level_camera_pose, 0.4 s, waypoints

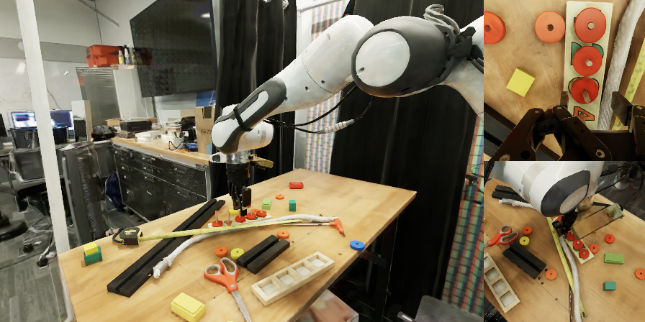R -20 356 757, 2 100 -2, 41 -3 -91, 51. Camera 406, -1 24 97, 100 4 0
R495589439502600498541497409051

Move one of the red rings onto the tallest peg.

R494596439500600500539500408051
